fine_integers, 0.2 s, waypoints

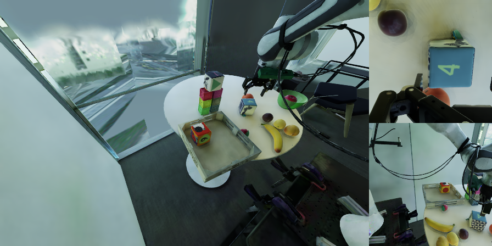R 599 -208 127, 0 0 -100, 64 77 0, 87. Camera 311 446 516, 59 -37 -72, -54 -84 -1
59906,-20779,12748,10702,29519,70,8716

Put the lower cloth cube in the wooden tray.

59971,-20907,12477,10680,29563,29,8746
